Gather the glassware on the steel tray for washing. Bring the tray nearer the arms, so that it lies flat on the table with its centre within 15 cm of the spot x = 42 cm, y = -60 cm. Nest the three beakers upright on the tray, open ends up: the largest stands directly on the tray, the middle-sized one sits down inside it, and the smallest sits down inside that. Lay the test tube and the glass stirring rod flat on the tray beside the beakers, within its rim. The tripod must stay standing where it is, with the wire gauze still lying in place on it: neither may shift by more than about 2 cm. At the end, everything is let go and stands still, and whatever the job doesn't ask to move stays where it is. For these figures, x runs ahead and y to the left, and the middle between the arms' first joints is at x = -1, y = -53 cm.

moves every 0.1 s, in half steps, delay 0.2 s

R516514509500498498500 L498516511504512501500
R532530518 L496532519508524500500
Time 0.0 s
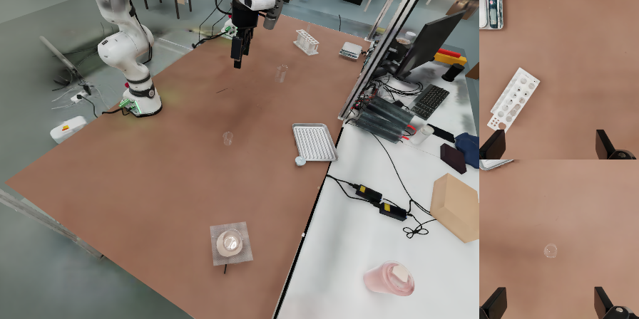C554 R505604420499600500472500404087e404551477 L640603645500600496452496413087e538553706

R546544526499496496495 L495544527513532502494
R548546525499494494495 L493542528513536502494
R547542523499494494494 L492540530513536502492
R546542526501496496500 L493540528510534500500
R550544525501496496495 L493540528510534500495
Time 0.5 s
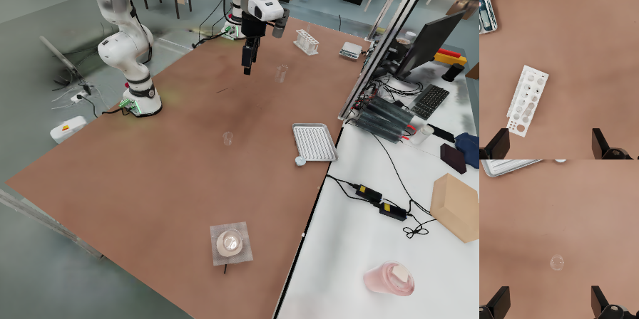C554 R515612425502600499476500403082e406551477 L639612651498600505431502428081e537552706

R548544525501496494500 L493540528513536502500
R546542528499496494495 L495538527513536502495
R546542528499494494500 L495538527512534500500
R548544525499494496495 L493538528512534500495
R547544521499496496500 L493538528512536500500
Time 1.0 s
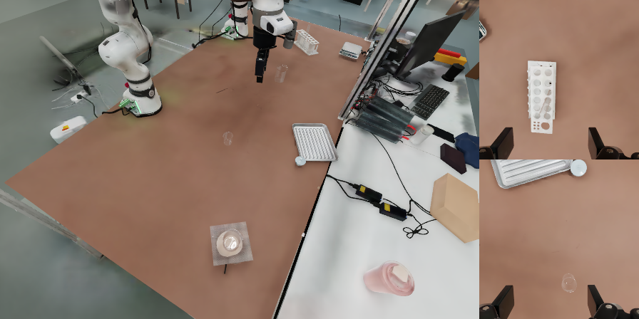C554 R527624432506600499480501402075e411553476 L638622657499599516411507455073e535552707

R547542523499496496495 L495538525511536502495
R547540523499496494500 L495538527511536502500
R548542525499496494500 L495538527512536500494
R547544523499496494500 L495538525512536500500
R548544525499494496495 L493538526513536502494
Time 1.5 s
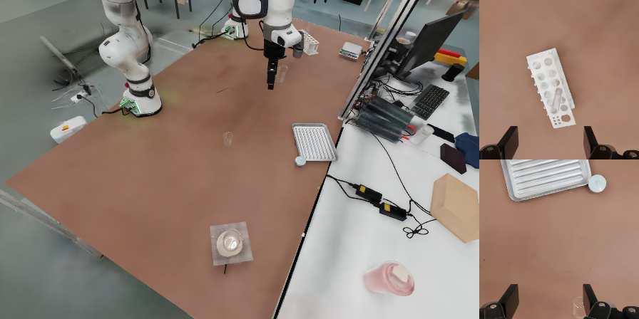C554 R539635439511599500485501401068e418556475 L637632664505596526401508488066e532550708

R547542523499494496495 L493538528513534502500
R549540523499496496493 L493538528512534500495
R547542523499496494500 L493540528510536500500
R548542525497496494495 L493540528510536500494
R547542523497496496500 L496542529510536500500
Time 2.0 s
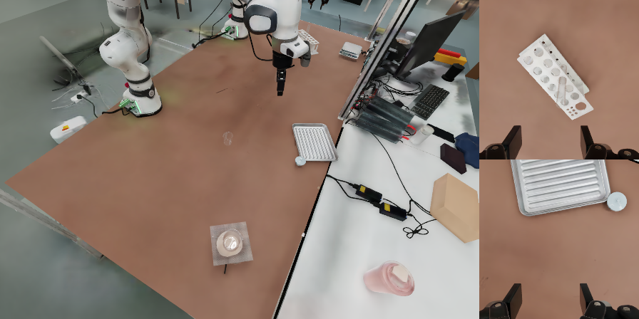C554 R552647445515599500490502401061e427561474 L635643671513593534403505522058e528549710

R549540523499494496495 L496542529512536500494
R551542523501494496500 L494542530513534502500
R549544523499496494493 L496526521506522501500
R550544525499496494500 L500512510502510500500
R548540525499496494500 L502502508502506500500
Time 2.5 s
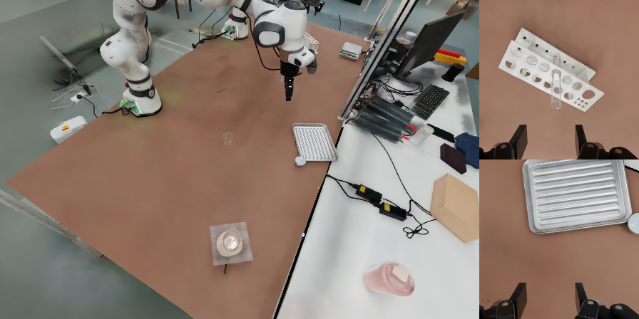C554 R564659452519598500495501400053e436568473 L634654677523590538414500552050e525548712

R547540523499494496500 L499502504
R549540523499494496500
R550542525499494496500
R551542523499496494491
R547538521499496494491
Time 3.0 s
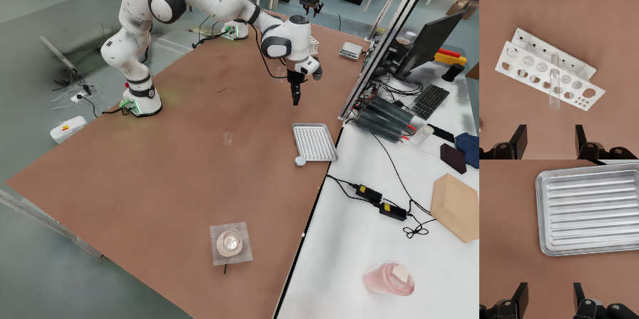C554 R576670459523597501500501400050e445577473 L634655678524589538417499555050e524548712

R541534521499496496494
R529524515
R526516509500498498500
R520514508
R518516511498498498500
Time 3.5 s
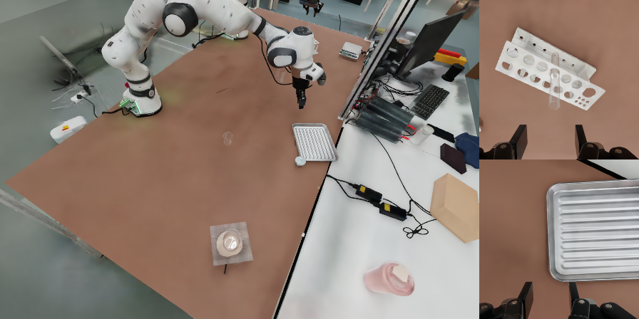C554 R586679464527596502503501400041e453587474 L634655678524589538417499555050e524548712

R516514509
R513508506
R511506502500498498500
R511508502
R511510506
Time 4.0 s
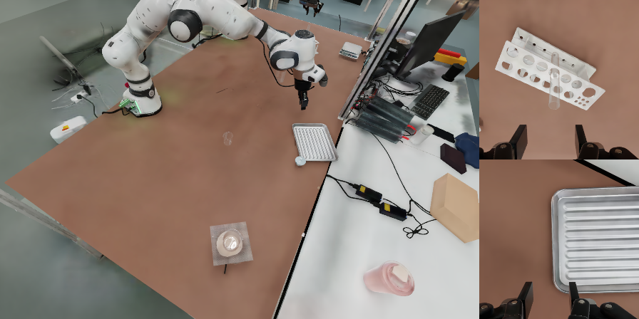C554 R590682466528596501504500400041e456591475 L634655678524589538417499555050e524548712

R511510506
R507504503
hold
hold
hold
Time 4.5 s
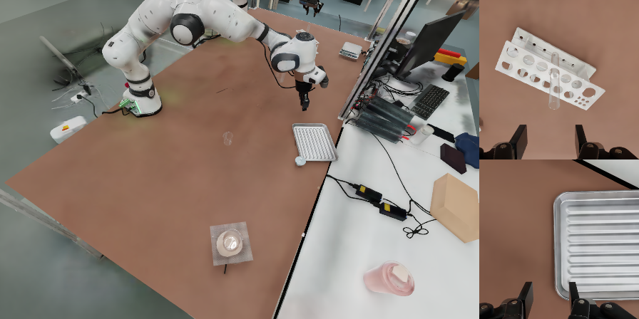C554 R592684467528596502505500400041e457594475 L634655678524589538417499555050e524548712

hold
R510518500500500492500 L503520506511500492500
R520538500501500485500 L506538509520500486500
R527560501500500480495 L509558506527500480500
R529562502502500479495 L516558507529500480500
R529558502502500477494 L517556515531500480500
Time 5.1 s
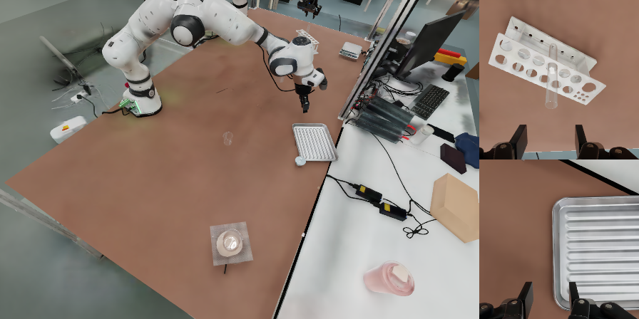C554 R595689467535594501505500400040e458595475 L634660680530583546417500555050e526549710

R525556501500500482500 L513554512525500483500
R520550500501500484500 L512548510520500486500
R513524502500498492500 L511522506511500492500
R508516500 L509516504504500497493
R504518499502500498500 L507516507502500498493
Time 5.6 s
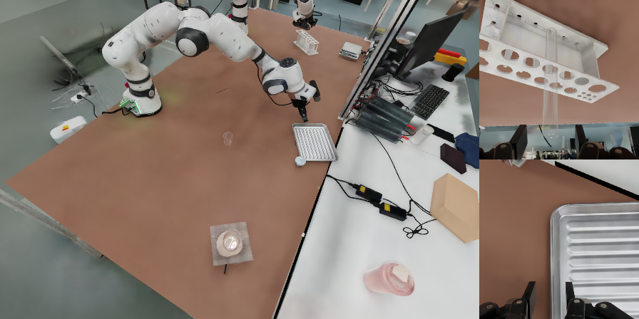C554 R601704467549587502505499400034e461604473 L637673684542566563417500556050e538553702

R506526499 L508524509502500498495
R504526499 L507526505
R502516502 L507516503
R502510502 L507512505
R500516502 L507514503
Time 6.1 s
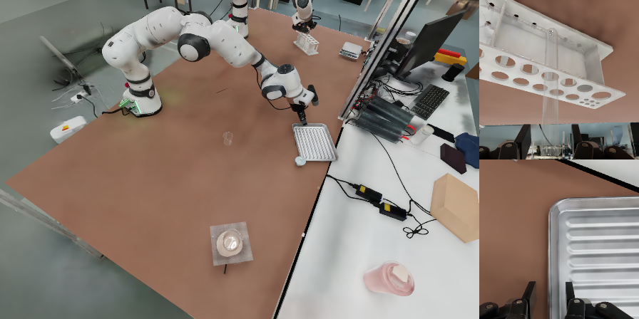C554 R602709467551586502505500400034e462608473 L639677685543564564417500556043e541555701

R502512500 L504514501
R502508500 L504506499
R502508500 L502498500
R502506500 L502498500
R502504500
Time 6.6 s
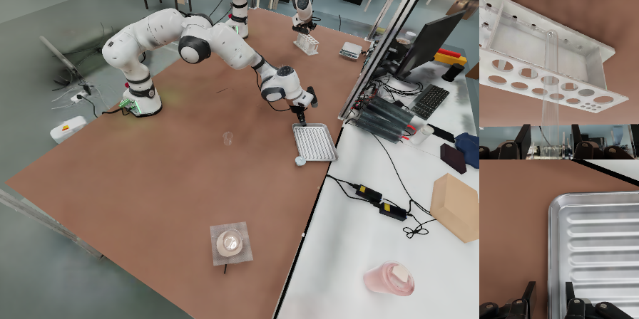C554 R601712467551586502505500400034e463610473 L639679686543564564417500556043e542556700

R502500500500500498466 L500502500500500502460
R502500502500500500466 L500502500500500502460
R500502502500500500469 L500504500500498500460
R500502500500500500479 L500504500500498500469
R500502498500500500489 L502502500500500500478
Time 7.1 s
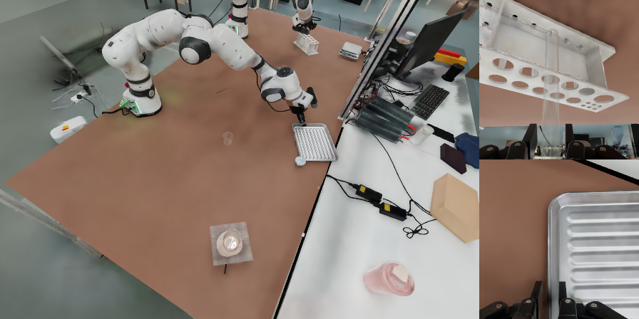C554 R602713467551586502505500400021e463611473 L639679686543564564417500556031e542555700

R500502498500500500491 L502502498500500502481
R500502500500500500491 L502502498500500502481
R500502500500500500491 L500502498500500500481
hold
hold
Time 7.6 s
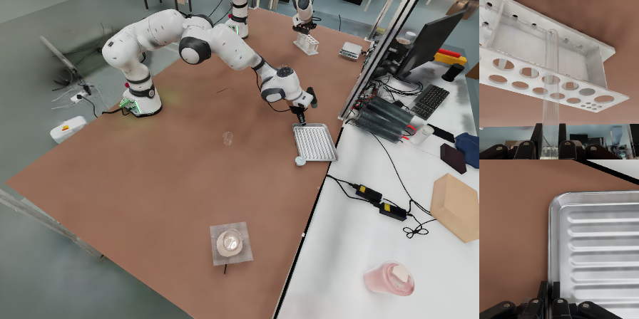C554 R602713467551586502505500400009e463610473 L640679686542564564417500555018e542555700

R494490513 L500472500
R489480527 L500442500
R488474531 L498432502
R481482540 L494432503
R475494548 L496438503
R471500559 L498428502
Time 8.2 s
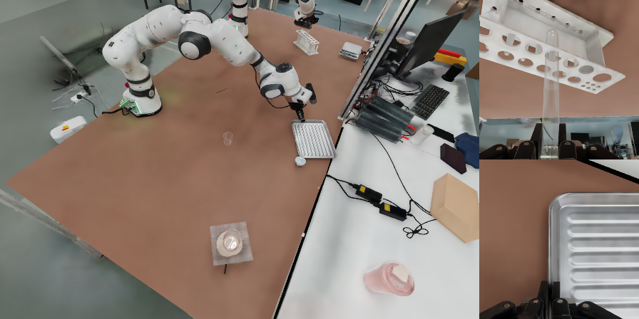C554 R600710472551586503505500400009e462606475 L640669686543564563417501556018e537553703

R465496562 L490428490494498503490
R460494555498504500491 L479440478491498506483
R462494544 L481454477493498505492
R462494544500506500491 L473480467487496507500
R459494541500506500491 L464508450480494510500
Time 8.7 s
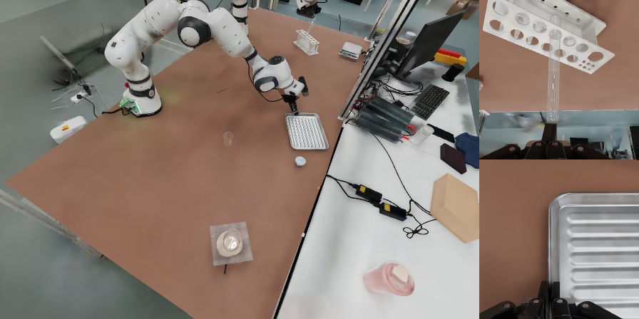C554 R592710486551586502504499400009e460599482 L638654683541568561417502555000e529550707

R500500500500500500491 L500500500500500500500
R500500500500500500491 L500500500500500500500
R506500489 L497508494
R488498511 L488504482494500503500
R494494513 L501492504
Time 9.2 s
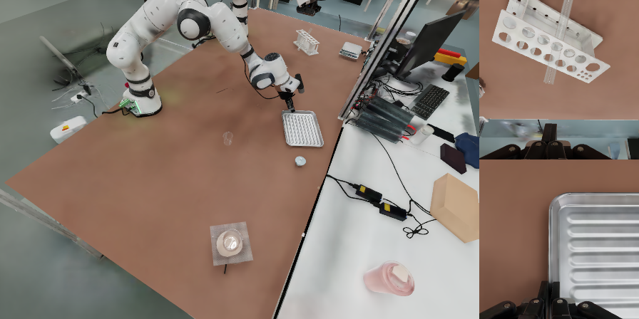C554 R589711490551586500502499400009e459596487 L635654678538574556415503553000e527549708

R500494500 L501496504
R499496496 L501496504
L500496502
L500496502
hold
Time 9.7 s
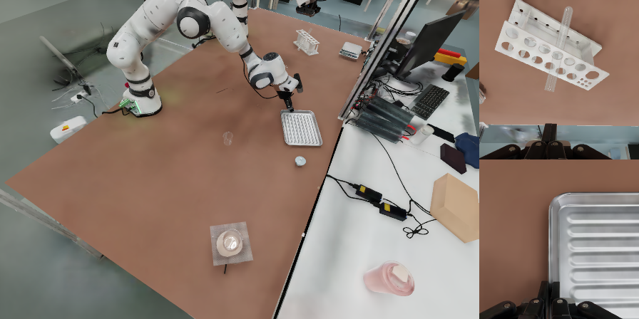C554 R588711491551586500502499400009e459595487 L634654676537574556415503553000e527549708

hold
hold
hold
R485496517 L508516509493508507514
R470490532500504500491 L516532517489518514509
R456490545500506500491 L524544528481522518517
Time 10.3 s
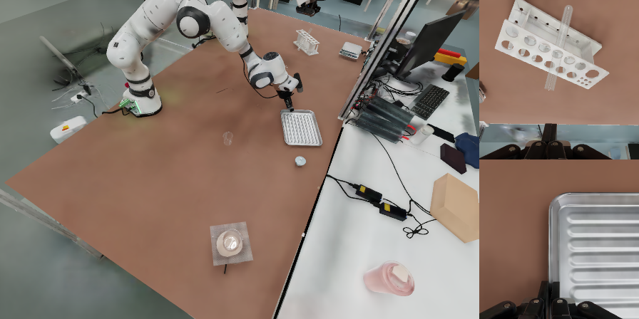C554 R587710492551586500502499400009e458594488 L634654677538574555416503554001e527549708

R456494543498506500491 L523544526481524520508
R457500539500506498491 L520546520481526520519
R458500537500506498491 L521546522481526520511
R455500541500506498492 L523550522480526520521
R456498543500506500492 L525550522480526520512
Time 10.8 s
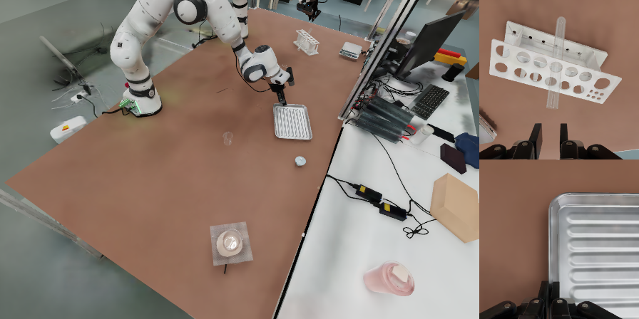C554 R577709503550586499498500400008e454587497 L640665683534587536430498571025e528549712

R454498546498506500492 L519552513487518515512
R452498544498506500492 L511552506491510508500
R459498539500506498492 L507544496495506505500
R459498541500506498492 L506540499
R457498539500506498492 L505538503
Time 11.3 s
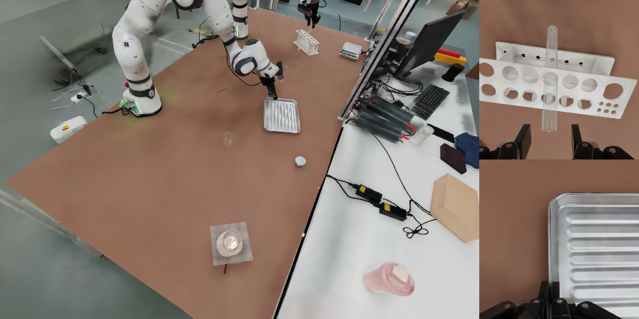C554 R565709515550587496493500400008e447582510 L644678687527594520443499582043e534551712

R459498541500506498492 L504536497
R457496543500506498492 L504524497
R457498539498506500492 L504512499
R461496540500506500492 L504508499
R457496543500506500492 L504508499500500500460
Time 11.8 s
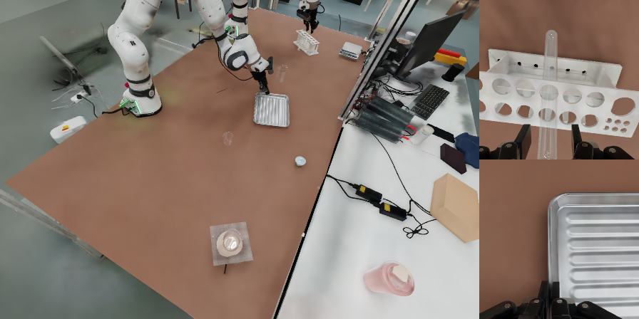C554 R554709526550586494488500401008e439579521 L644686688526595518443500582043e540553711

R457496541500506498492 L504506497500500500460
R459498539500506498492 L504500499500500500460
R458496545500506498492 L502500500500500500469
R459496541498506498492 L502502500500498500478
R463496540498506498492 L502502500500498500481
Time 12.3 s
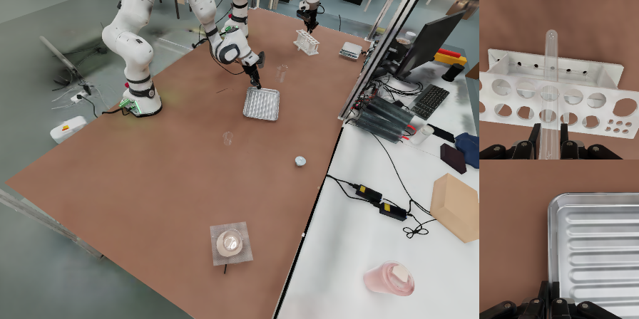C554 R542709538550586492483500401008e429577533 L644686688526595518443499582020e540553711

R460502545 L502502500500500500481
R461508540500506498492 L502502498500500500481
R474506525
R492508512
R509512496
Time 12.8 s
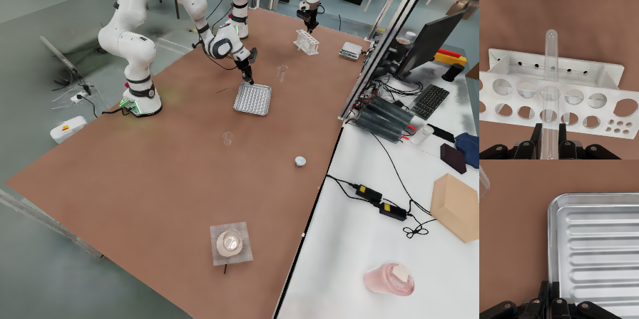C554 R532709548550586489479500402008e419578541 L644687688526595519443499582018e541553711

R511510494
R505504503
R503498506500500500526
R503496504500500500526
R503498504500500500525
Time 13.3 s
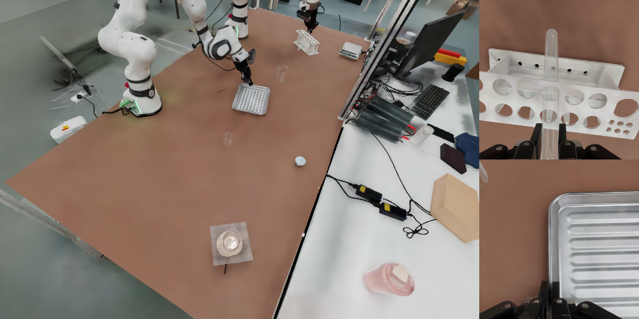C554 R530712549550586488478500402009e418580543 L645687688526595519443500582018e541553711

R502498502500500498515
R502498502500500498506
hold
hold
hold
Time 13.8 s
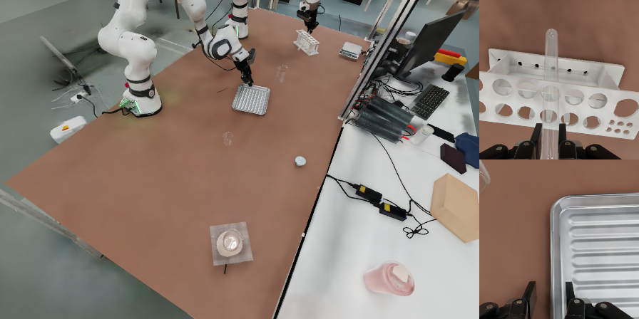C554 R531711550550586489478500402034e418580543 L645687687526595519443500582018e541553711

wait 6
R500492500
R500482500
R496456493501500504500
R491436485502500508500
R491428483502498508500
R486444468502498512500
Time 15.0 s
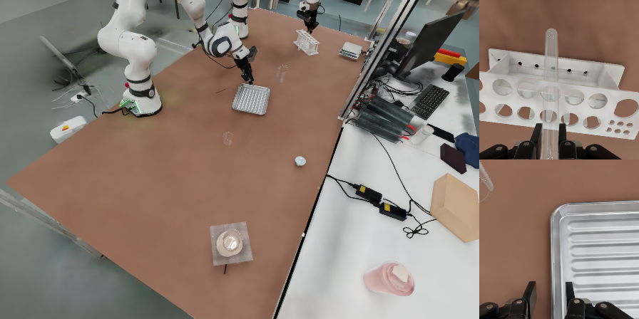C554 R531706549549586489478500403034e416577541 L645687687526595519443500582018e541553711

R480462451503500516500
R481464443503500518500
R483458442504498520500
R477464447504498522500
R479466445504498520500
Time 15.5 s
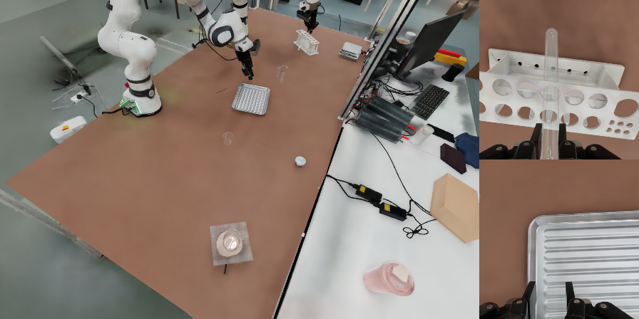C554 R528692538539592491477500403034e413563526 L645687687526595519443500582018e541553711

R481466443504498520500
R479466443504498520500
R481464445506498519500
R481462445506498519500
R480466449504498520500
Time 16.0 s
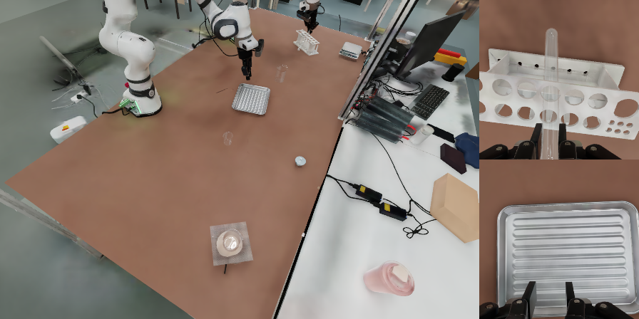C554 R523684525523597494478500402034e412556511 L645687687526595519443500582018e541553711

R485470454503500516500
R490478467502500512500
R489482474502498510500
R489484478502498508500
R494484479502500508500
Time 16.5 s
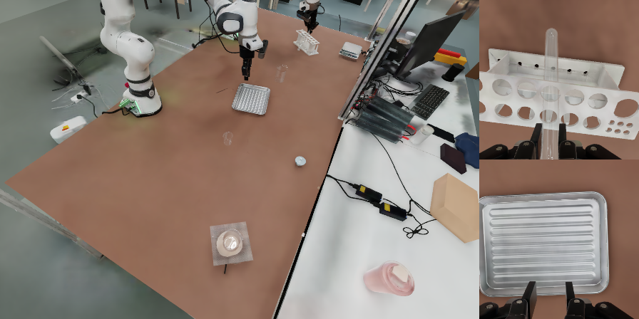C554 R519676512508600498478500403034e410553500 L645687687526595519443500582018e541553711

R494488481501500506500
R495490487501498506500
R494492489
R495490487503500504500
R495490487501500504500
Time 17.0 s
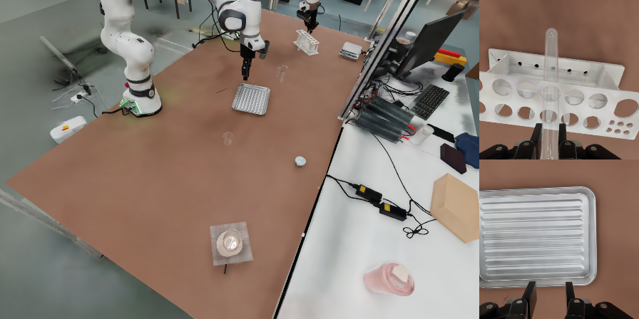C554 R518673507502600499478500402034e410552498 L645687687526595519443500582018e541553711

R495490487501498506500
R497494494
R499498496
hold
hold
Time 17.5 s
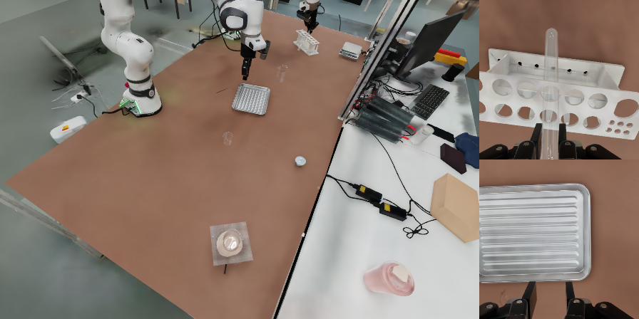C554 R517672505499600500478500402034e410552497 L645687687526595519443500582018e541553711

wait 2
R496494470498494500500 L500488502505500493490
R493488442494488501500 L503478504509500486490
R489486435494490501500 L502474502511500484490
R486484442494490501500 L502464502511500484490
R488488439492486502500 L505454503513500481490
R488488431493486504500 L503442504514500479490
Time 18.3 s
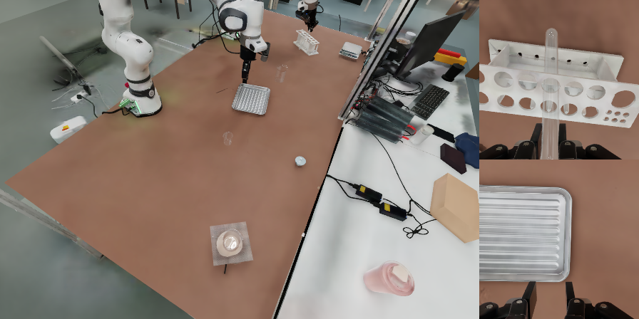C554 R516670496499600497484497401034e408552494 L645684688533592523443500582018e538552711

R488486429493486504500 L501436504511500484490
R488484431492486502500 L503432504508498488490
R489484433492486502500 L507428505506498491490
R487486431493486504500 L502428502509500492490
R488486429493486504500 L502430498507500493490
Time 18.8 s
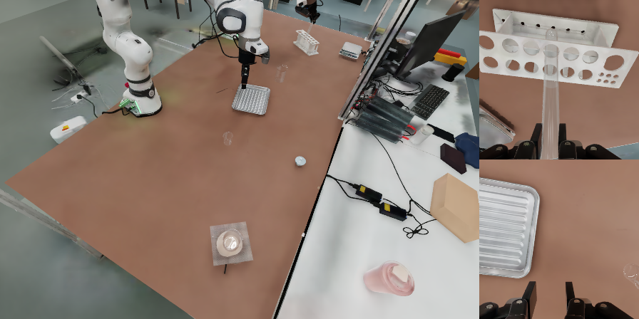C554 R513666477498599490498490401034e405551488 L646668689546583532443500582018e528549714

R491486433492486502500 L499428496506500491490
R488484431492486502500 L483458475496496499490
R488486431492486502500 L464490452487492509490
R489486433493486504500 L458508441484490513490
R488488431491486504500 L461504445484490511490
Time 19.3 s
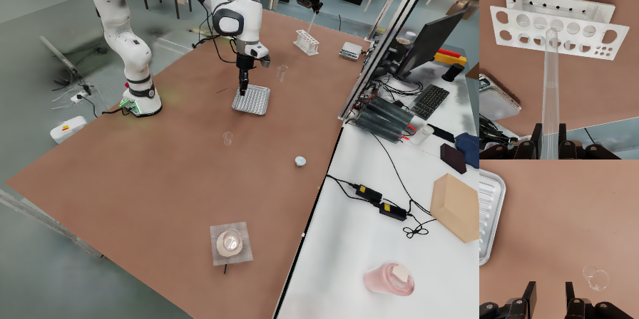C554 R511663459498599483512483402034e403550483 L644653685550580534441502581018e520547717

R490486431490486502500 L463504444484490511490
R489484433492486502500 L459508445482492514490
R488484431494486501500 L458506443482492514490
R488486431492484502500 L460506441482490514490
R493486432490484502500 L460506443484490511490
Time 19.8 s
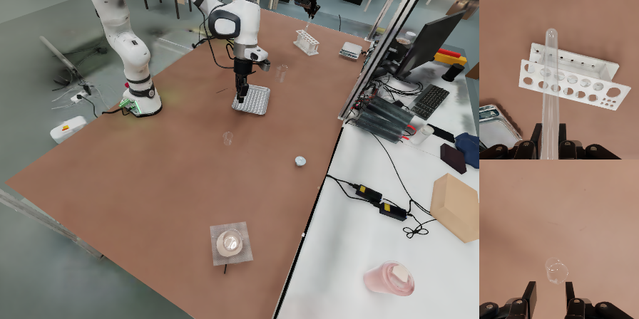C554 R508659441498597476525477406034e400550479 L633656670538589525434507575018e519547716

R491488433492486502500 L460506441482490512490
R490486431492486502500 L460510443480490514490
R490486429492486502500 L460510443480492514490
R491486433492486502500 L462508440480492514490
R491486433493486504500 L461508438480490514490
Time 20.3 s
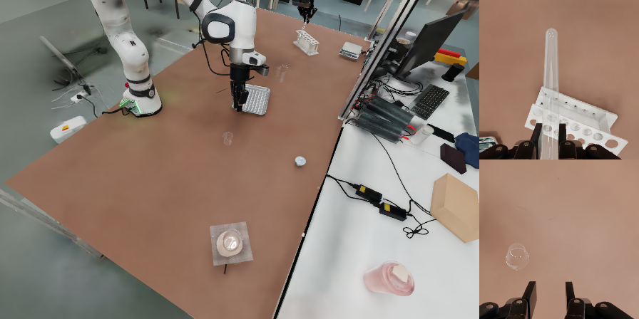C554 R506656423500595469538471412034e399550477 L622659656526596512426511566018e518547715

R490486431491486504500 L461508438480490512490
R492488430490486502500 L461508438482492512490
R492488430492486502500 L459510439480490512490
R490488429492486502500 L462508440480490514490
R492486430492486502500 L462510440480492514490
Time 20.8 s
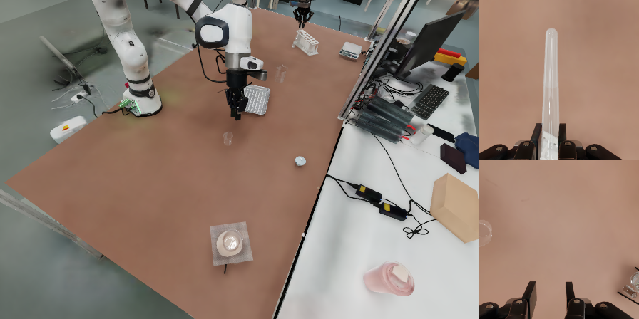C554 R503652405503593463550466420034e399550476 L611661640514599497419513557018e519547713

R493486434492486502500 L459508439480492514490
R492486430493486504500 L461508438480490512490
R492486430493486504500 L460508441480490512490
R493488432492486502500 L459510439480490512490
R493490434492486502500 L461508438480492512490
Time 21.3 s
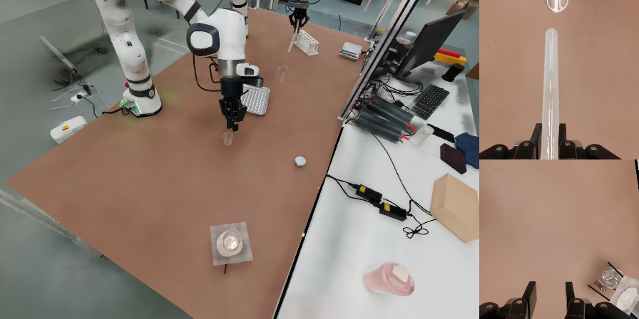C554 R501649387506590457561462430034e402551476 L601664625503598481412512546018e520547711

R490490431494486501500 L461508438480492512490
R492490430493486504500 L461508438478492512490
R495492432492486502500 L461508438480492512490
R495496434492488502500 L461508438480490512490
R492496430494486501500 L461508438480490510490
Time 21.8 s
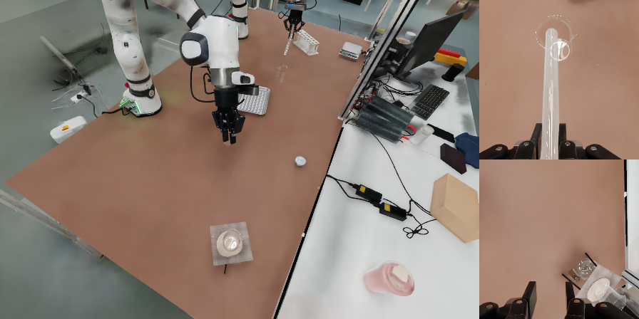C554 R499646368511587452570459442034e409552477 L590667610495593464407509536018e521548708

R493494432494486503500 L461508438480492510490
R495494432494486501500 L460508441482492510490
R495498432492486502500 L463506438482492512490
R495502432492486502500 L463506438482492512490
R495502432492486502500 L472506450485494507490
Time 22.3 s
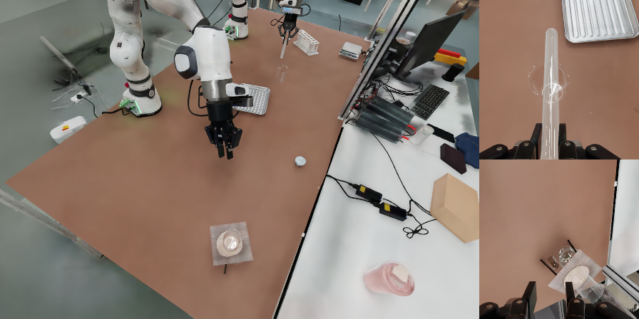C554 R496644350516584448578457454034e417556474 L579669595489585449404504527018e522549703

R496498429494486501500 L480502461489496504490
R494500430494486501500 L484500469491496504490
R497502431492484502500 L492498479493498504490
R497502431492484502500 L498500490
R497504431494486501500 L501496496
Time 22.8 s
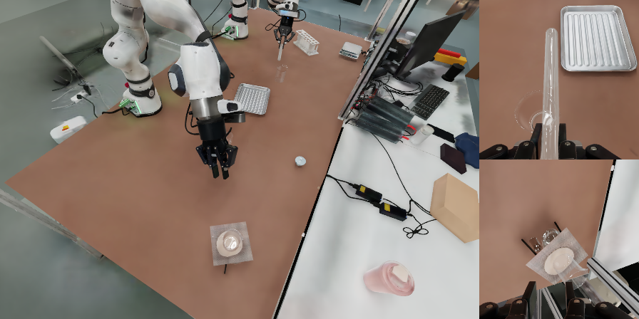C554 R494645332521581445584456467034e422561464 L573671585487579440402500522018e524550699

R496500429494486501500 L501496496
R499500431492484502500 L499496496
R497502433492486502500 L499496496
R498502460496492501500 L500496498
R502500469498492500500
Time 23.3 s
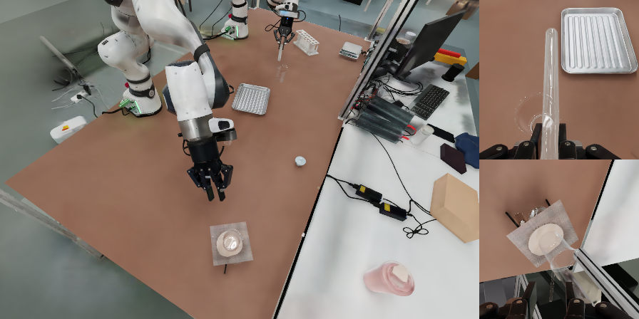C554 R491646314527577442588456482034e424567453 L573671585486579440402500522018e524551698

R505498473498490500500
R496500460496492501500
R497502466496494501500
R506500480
R503496483498496500500
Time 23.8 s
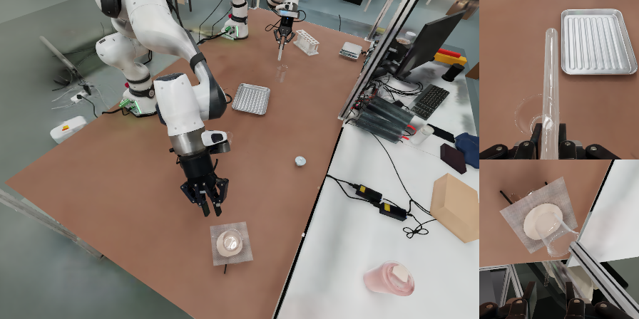C554 R490647304530576442590457489034e423571445 L573671585486578439402500522018e524551698

R498498482
R501500485500496500500
R504500487498494500500e484506481
R499498486e482504479
R495498487
